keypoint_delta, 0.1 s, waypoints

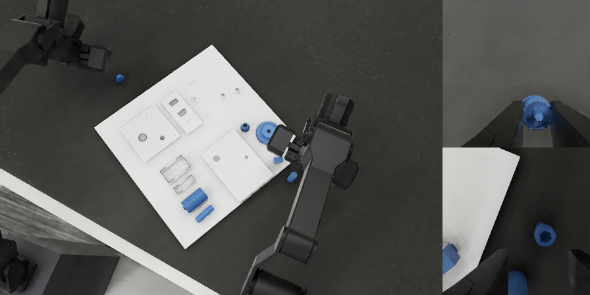R 191 820 218, 9 98 15, 87 -1 -49, 27. L -356 841 495, 7 93 36, 97 2 -23, 10. Camera 897, -1 96 29, 100 1 0

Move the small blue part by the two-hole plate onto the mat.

R463507513529501501515496469 L500500500495500501505500499
